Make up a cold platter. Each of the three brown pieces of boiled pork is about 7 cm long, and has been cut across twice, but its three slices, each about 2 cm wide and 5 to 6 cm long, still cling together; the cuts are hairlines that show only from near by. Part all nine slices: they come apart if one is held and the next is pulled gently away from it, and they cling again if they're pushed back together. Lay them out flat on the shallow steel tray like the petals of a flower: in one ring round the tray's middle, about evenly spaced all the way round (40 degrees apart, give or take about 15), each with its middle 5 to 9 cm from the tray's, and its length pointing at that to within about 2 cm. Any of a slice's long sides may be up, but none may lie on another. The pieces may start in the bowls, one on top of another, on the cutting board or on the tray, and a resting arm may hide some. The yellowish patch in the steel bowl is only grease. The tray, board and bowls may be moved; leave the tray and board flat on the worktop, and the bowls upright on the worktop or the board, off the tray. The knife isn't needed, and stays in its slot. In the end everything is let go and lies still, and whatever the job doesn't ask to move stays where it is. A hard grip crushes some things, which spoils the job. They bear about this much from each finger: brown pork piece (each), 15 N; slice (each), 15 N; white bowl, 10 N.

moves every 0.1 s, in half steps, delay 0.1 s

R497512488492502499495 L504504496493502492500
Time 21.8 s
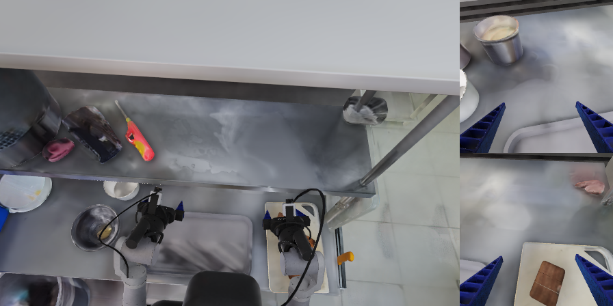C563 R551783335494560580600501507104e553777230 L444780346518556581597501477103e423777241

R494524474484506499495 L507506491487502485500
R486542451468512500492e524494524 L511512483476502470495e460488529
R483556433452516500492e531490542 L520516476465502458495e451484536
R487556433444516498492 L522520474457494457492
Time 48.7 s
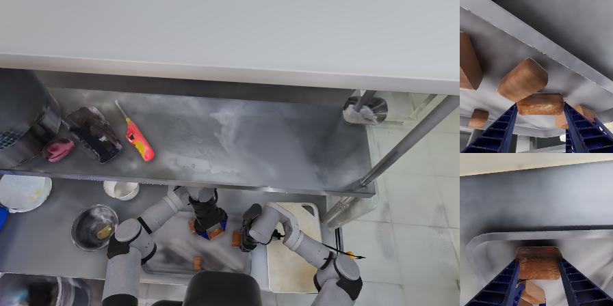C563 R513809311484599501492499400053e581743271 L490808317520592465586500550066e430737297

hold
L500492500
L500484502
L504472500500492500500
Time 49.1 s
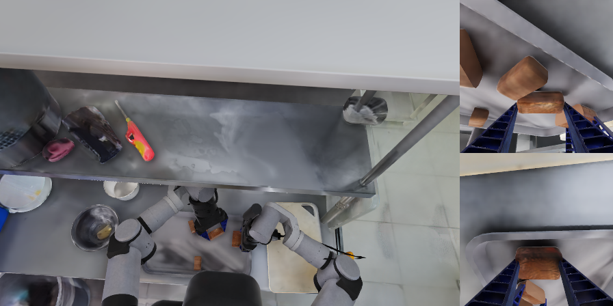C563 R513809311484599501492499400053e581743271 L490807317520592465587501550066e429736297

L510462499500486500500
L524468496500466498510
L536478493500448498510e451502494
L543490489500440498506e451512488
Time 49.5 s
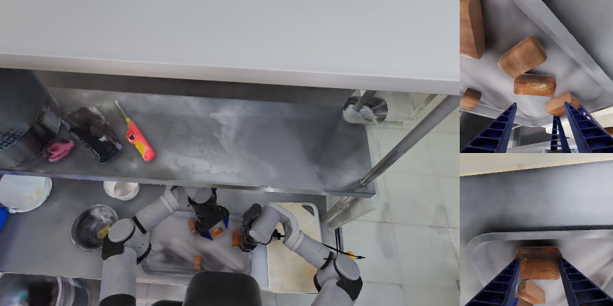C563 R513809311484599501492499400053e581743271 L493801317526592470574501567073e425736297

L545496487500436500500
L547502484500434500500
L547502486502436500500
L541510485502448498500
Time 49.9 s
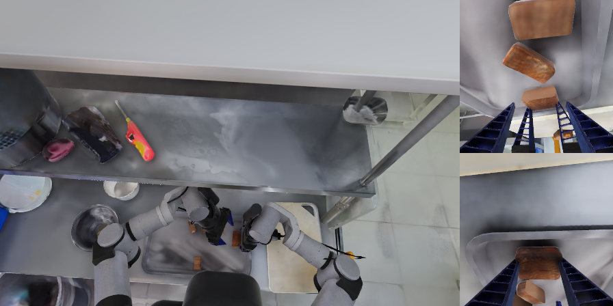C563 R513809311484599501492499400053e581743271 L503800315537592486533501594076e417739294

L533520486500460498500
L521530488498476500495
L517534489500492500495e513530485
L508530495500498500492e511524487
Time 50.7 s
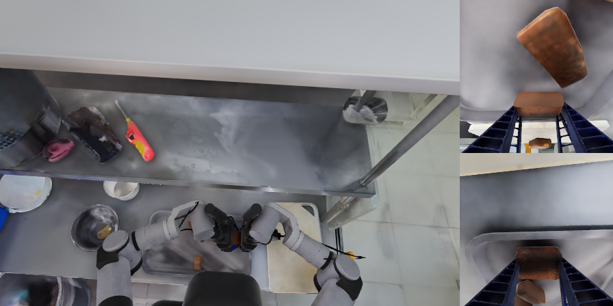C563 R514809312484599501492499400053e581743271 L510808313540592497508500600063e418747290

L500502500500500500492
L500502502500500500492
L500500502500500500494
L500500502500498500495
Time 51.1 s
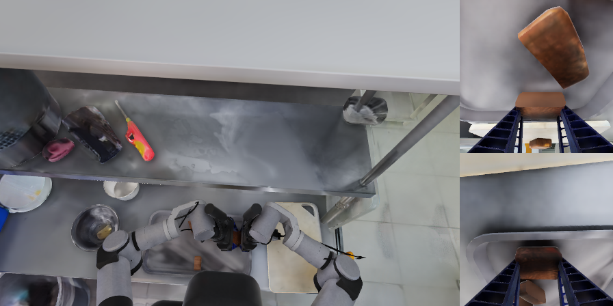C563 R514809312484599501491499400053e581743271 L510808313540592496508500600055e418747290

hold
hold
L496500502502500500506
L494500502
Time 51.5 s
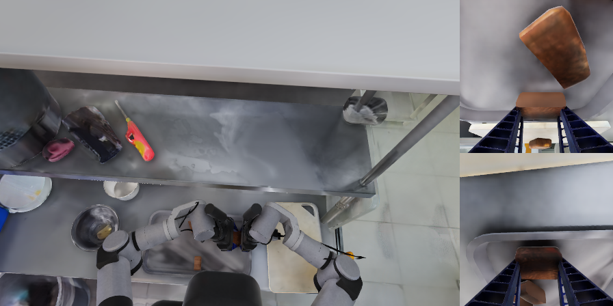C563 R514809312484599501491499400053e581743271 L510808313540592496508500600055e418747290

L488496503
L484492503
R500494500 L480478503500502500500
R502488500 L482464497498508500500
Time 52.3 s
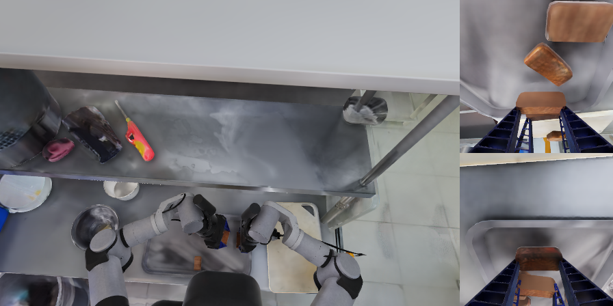C563 R511803309483599499498499400053e580742273 L498801311539591488532499595054e411741291

R427484455502446500500 L401498485498562502500
R418494448502438500500e441484544 L402498483498562502500e482488497
R416502446500438500500e433484543 L403498485498562502500e484488499
R420508454502440498500 L404500481498562500500
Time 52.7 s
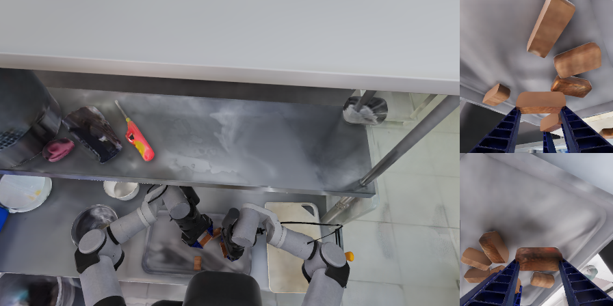C563 R496800299484598493537499407053e570740280 L478800308528592472572499569054e405737290

R439518464500454498500 L402502483498562500500
R458528475500468498500 L402504481498562502500
R481534491500486500500 L423514484498550502500
R492534501e496500500 L443522488498538502500e488474505
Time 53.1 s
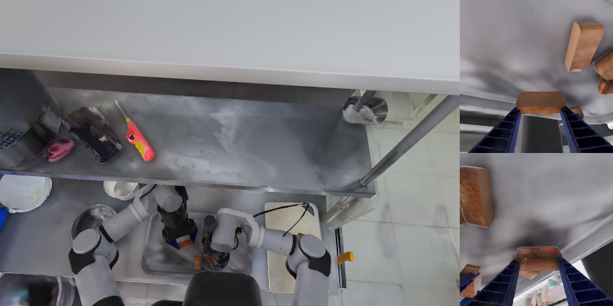C563 R484804292487598488564499423053e558740284 L459801305513592462595499530054e402734290

R502526502e502496502 L467530490498520502500e494478506
R504514504 L484532497
R502504506502500498515 L496522496
R500502506502500500515 L500514496
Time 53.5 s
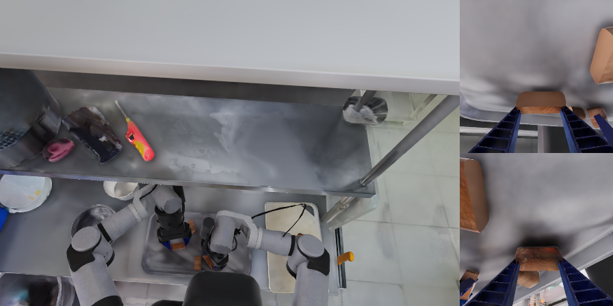C563 R483808291487598488564499423055e558740284 L453807304507592461598500518054e401731291

R500500504502500500509 L502504496500500500514
R500502504 L502502496498500500513e498480506
R500502504 L502500496498500500508e498480506
L496498500
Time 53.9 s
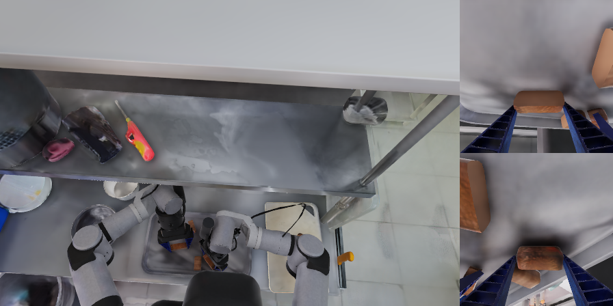C563 R483808292487599489564500423067e558740285 L453808303507592460598500518066e401731291

hold
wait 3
R500492500 L500492498
R500484500 L500486500
R512468501500492500500 L508474499502494500500
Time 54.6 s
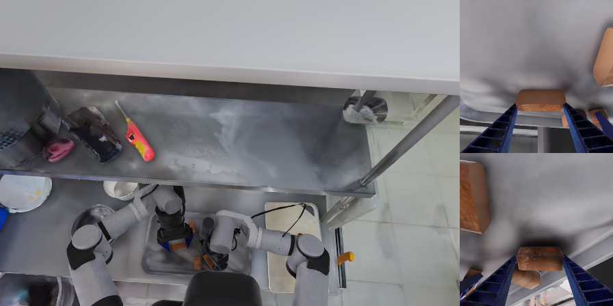C563 R483808292487599489564500423067e558740285 L453807303507591460598501518066e401729292

R526458504498484502500 L516462497502486498500
R561464514498464502512 L538468493502468498510
R590476517498446502512 L555478490504452500510e479484492
R608486522496440502507 L569488481504442500506e477490488
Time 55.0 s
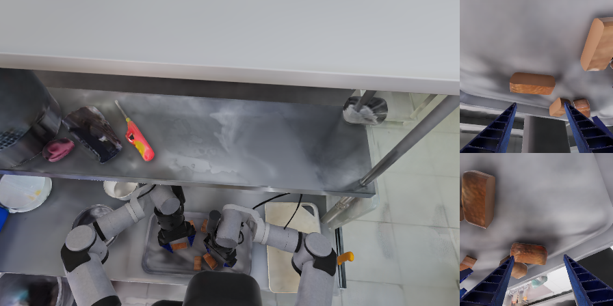C563 R495801293490598484582499443077e565734285 L460801302516592464591501541075e398727290

R614488522494436502500e554458494 L571494481504438502500
R620490523494434500500e546454497 L573498479502438500500
R622492523494434500500 L573498479502436500500
R620496519494434498500 L573500479502436502500
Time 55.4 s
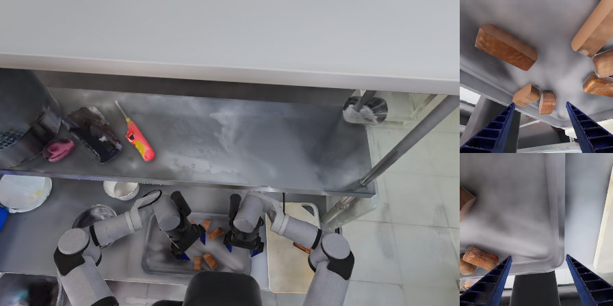C563 R516799297496597477599500485078e573728284 L473800299527593475565501576076e395727289

R618496519494434498500 L572502477502438502500
R620496519494434496500e528458494 L570504475502442500500e520534503
R622496521494434496500e529452492 L566506473502446500500e530542504
R620496521496434494500 L549504478500464500500
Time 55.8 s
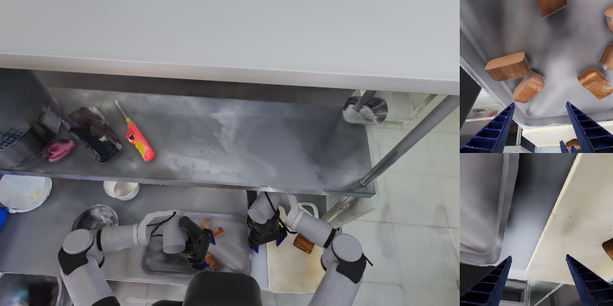C563 R541799301509596474594500535078e580722282 L487801296533594493522500598076e396730288

R620498519496434494500 L531504484500480500500
R613498516494434494500 L514504495500490500500
R609500516496438494500 L506502494
R581500510498456496500e529464480
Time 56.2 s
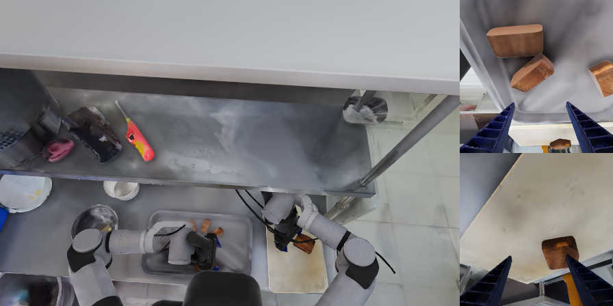C563 R566798306524595480565499576078e586716278 L492801294534594498508500600076e400734289

R552500504498472496500e519466487
R524498502500484498500
R506500500
hold
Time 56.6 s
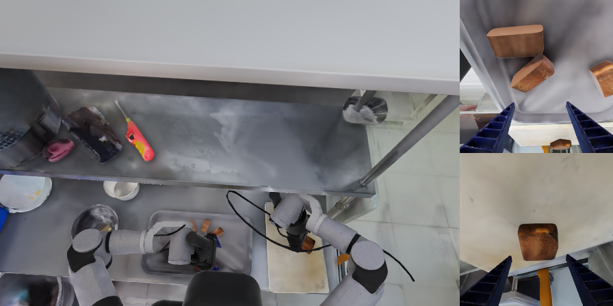C563 R575799307529594484551499586078e590711276 L492801294534594497508500600076e400734289

hold
hold
R502506498498500500495
R504514498498500500495
R506526498500502500492
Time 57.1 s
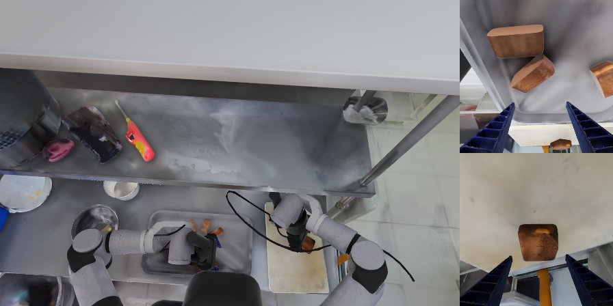C563 R575799307529594484550499586076e590712276 L492801294534594497508500600076e400734289

R508534497500502500492
R506528498500502500492
R504518498500500500492e494496504
R500508498500500500492e494490506
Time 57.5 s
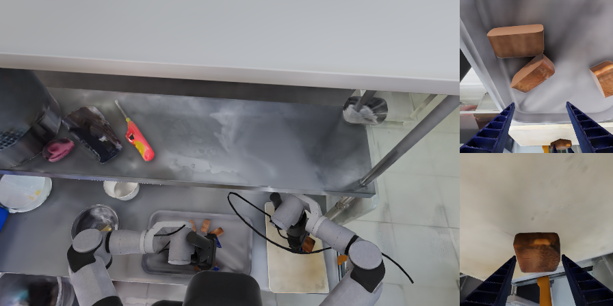C563 R576805306529594484551499586064e590714276 L492801294534594497508500600076e400734289

R502500500500502498492
R500500500500502500492
R500500500500500500492
R500500500500500500492
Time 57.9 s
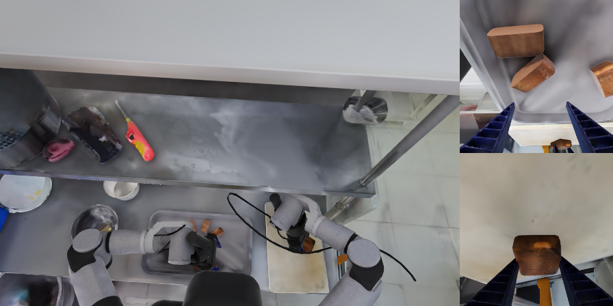C563 R577805306529594484551499586052e589713276 L492801294534594497508500600076e400734289

R500500500500500500494
hold
hold
R498494498500504500500
R496490494500506500507
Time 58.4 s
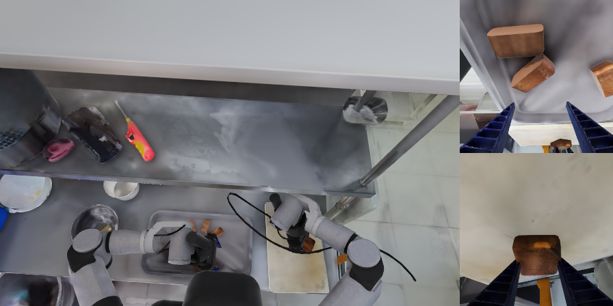C563 R576805306529594484551499586050e589713276 L492801294534594497508500600076e400734289

R484488477500522500500
R471486462500538500500
R458488451500554500500
R452494441500564500500
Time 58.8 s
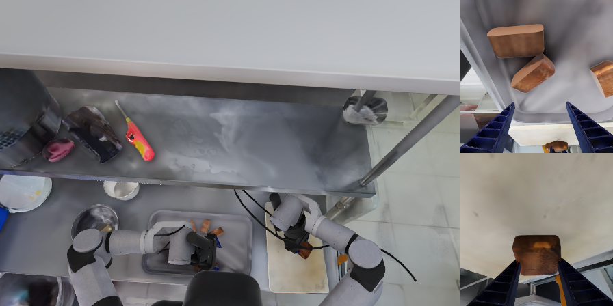C563 R572803300525594478569499572050e590712276 L492801294534594497508500600076e400734289

R448496444498564502500
R446496450498564502500
R443498458500566500500
R443498460500566500500
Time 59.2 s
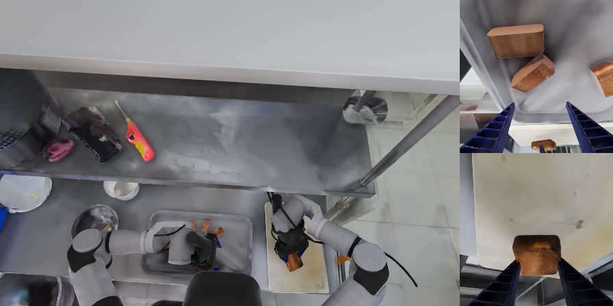C563 R561802289511594468595499531050e592713274 L492801294534594497508500600076e400734289

R441498466500566502500
R440498472500566502500
R438498478500566500500
R437500483500566500500
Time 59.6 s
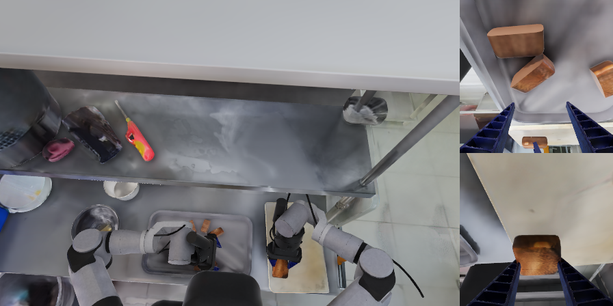C563 R548802283494594467598499480050e596713270 L492801294534594497508500600076e400734289

R435500491500564502500
R435500495500564502500
R434500501500566502500
R432500505500566502500
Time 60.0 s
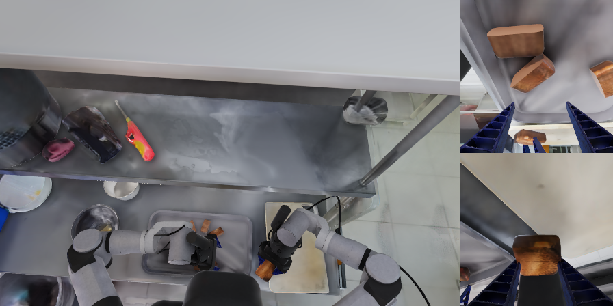C563 R534802282479594474576499435050e598713266 L492801294534594497508500600076e400734289

R431500513502564500500
R431500515502564500500e502520494
R427502519500564502500e496528500
R424500526500564504500
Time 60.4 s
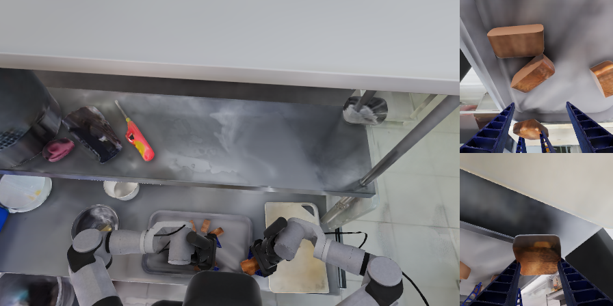C563 R519803286469594490529499404050e599715266 L492801294534594497508500600076e400734289

R432504529500556502500
R440510525500548502500
R461518517500530500500
R478524504500512500500
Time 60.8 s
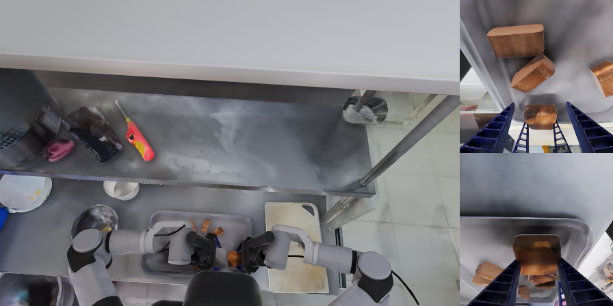C563 R508804292467594501495499400050e596720268 L492801294534594497508500600076e400734289

R494524500
R498516500e500520494
R500506502e502514494
hold
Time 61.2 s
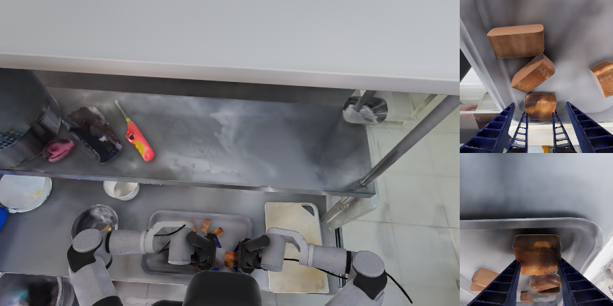C563 R506808292467594502492499400050e594723269 L492801294534594497508500600076e400734289

hold
hold
L510502499500502500500
L518504499500504500500
L532510500500508502500
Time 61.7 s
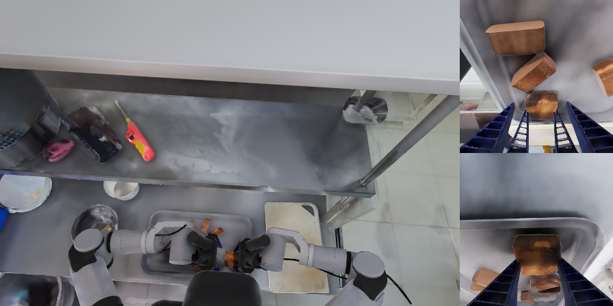C563 R506808292467594502492499400050e594724269 L494802293534594496509500600076e402735290

L540516501500510502500
L534522501502508500495
L520528505502504500495
L510522501500500500492
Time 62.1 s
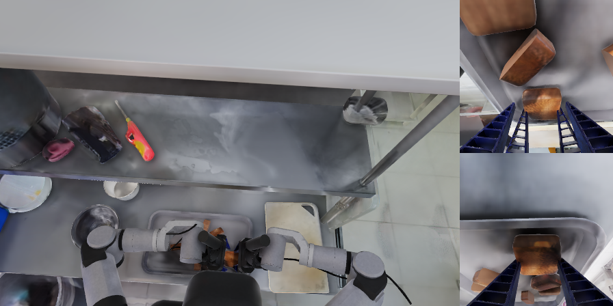C563 R506808292467594502492499400050e594724269 L501805293534594495515500599073e408737292

L504516502500500502492
L500508502500500502492
L500502502500500500492
L500500502500500500492
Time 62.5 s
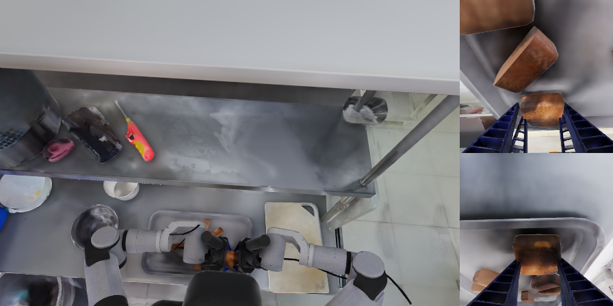C563 R506808292467594502492499400050e594724269 L502808293533594494515501599062e410739292

L498500502500500500492
L498500502500500500492
L500498500500500500492
L500498500500500500492
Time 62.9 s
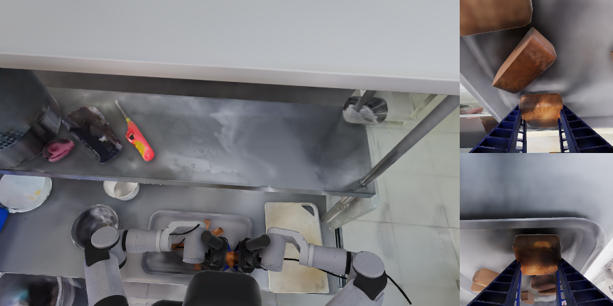C563 R506808292467594502492499400050e594724269 L502808293533594494515500599052e410739292

L500500500500500500494
L500500500500500500495
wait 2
L498498500500500500506
L494498500
L490494501
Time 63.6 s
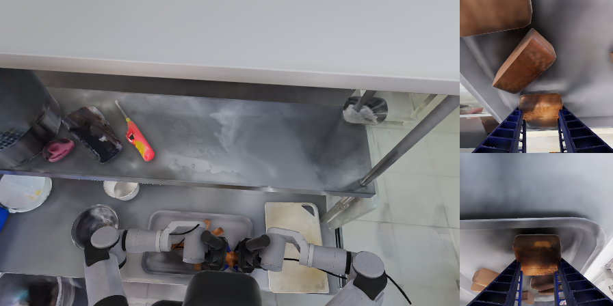C563 R506808292467594502492499400050e594724269 L501808294533594495515500599049e410739292

L486490501
L486474503
L484462505502502500500
R500500498500500500515 L462458505502514500500
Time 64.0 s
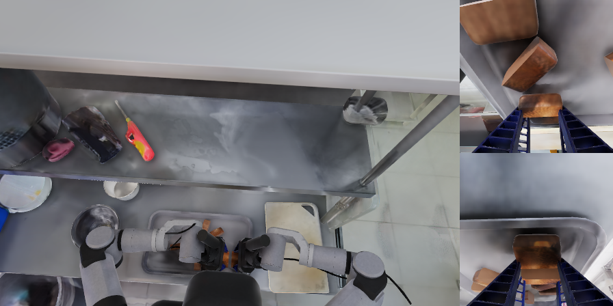C563 R506808293467594502492499400050e594724269 L498805293533594494516501599049e406736291

R500500498500500500515 L434462505502526500500
R512500497500500502510 L400478507502538500500
R524500496 L382492503502546500500e418472454
R526500496 L378506503502544500500e426480449
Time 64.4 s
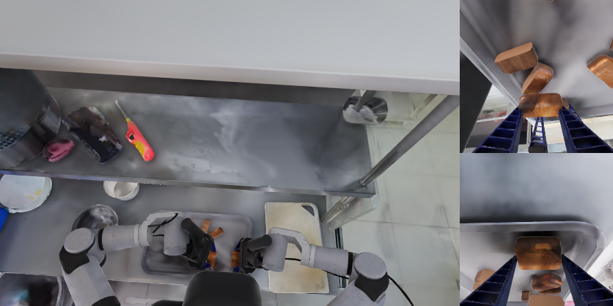C563 R508808293466594503492500400064e595723268 L483798292531594486540500592049e395729288

R522500494 L382510503500542500500
R512500497500500500495 L412524504500528502500
R502498498498500500495 L444534504500516502500
R498498498498500500492 L474540500500508502500
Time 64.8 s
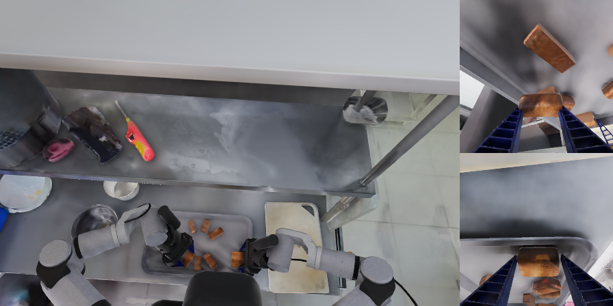C563 R512808292466594502491499400061e598722265 L462802292526594478564500577049e384726280

R498498500500500500492 L488540503
R498500500502500500492 L498528502
R498500500502500500492 L498516502
R498500498500500500493 L500508502500500500515
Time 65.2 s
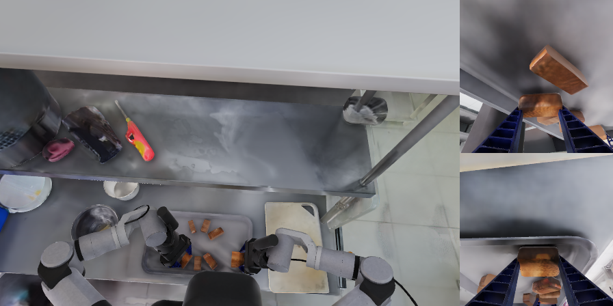C563 R512808292467594503491500400051e598722265 L461807292526594478564500577049e384728279

R498500498500500500495 L500504502500500500515
L498502502500500500510
hold
hold
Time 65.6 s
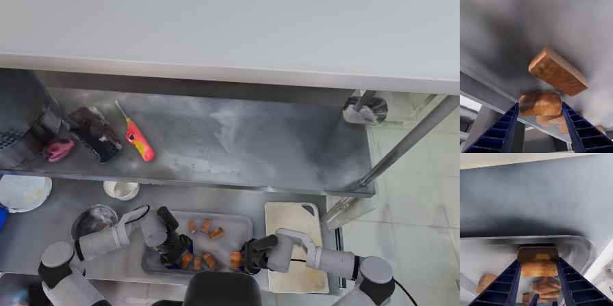C563 R512808292467594503491500400048e598722265 L461808292526594478564501576063e384728279

hold
L500494502
L500486500
L510472493500496500500
L519460489502492500500
L554466474502482500509
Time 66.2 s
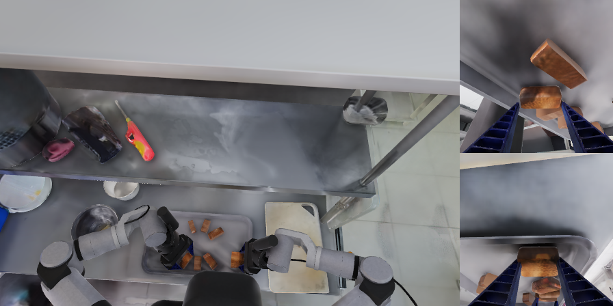C563 R512808292467594503491500400048e598722265 L462804291526594478562501578063e385727280

L583474462500472500509
L614484464500468498506
L623492477502464498500
L624498501502464498500e593562537
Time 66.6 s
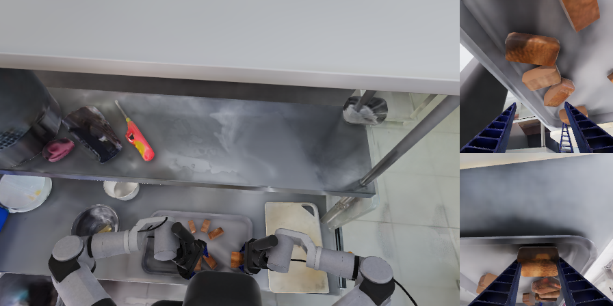C563 R512808292467594503491500400048e598722265 L480800286530594486542501591072e392731285

L618504521500464500500e605560532
L597512537500470500500
L573520539500478500500
L540530523500486500495
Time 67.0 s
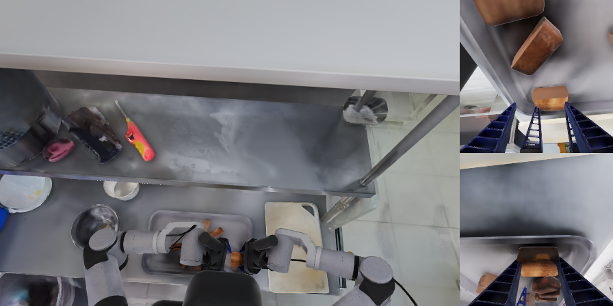C563 R512808292467594503491500400048e598722265 L502802291533594493519500598072e410741291

L523534508500494500495
L508528499498498502492
L506518498498500500492
L502508500500500500492
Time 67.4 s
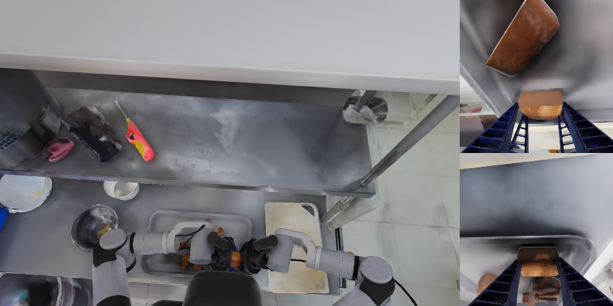C563 R512808292467594503491500400048e598722265 L507807293533594495515500599064e415744291

L500504500500500500492
L500500500500500500492
L500500500500500500492
L500500500500500500492
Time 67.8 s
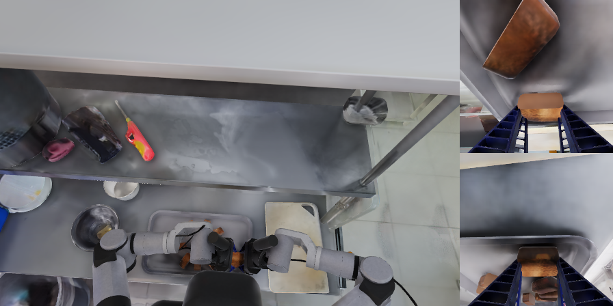C563 R512808292467594503491500400048e598722265 L507808293534594495515500599054e415744291

L500500500500500500494
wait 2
L498500500
L494500500500500500507
L488494501
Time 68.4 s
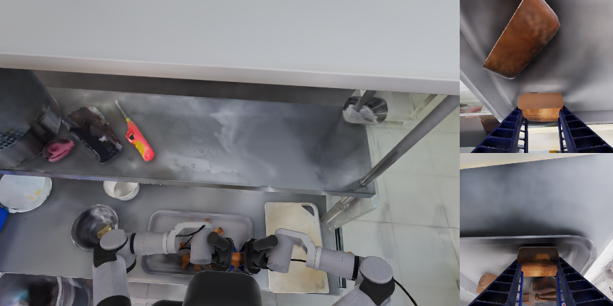C563 R512808292467594503491500400048e598722265 L507808293534594495515500599050e415744291

L484490501
R502494502 L480474507500494500500
R502488502 L477460512500488500500
R494476504500490500500 L454464525502468500500
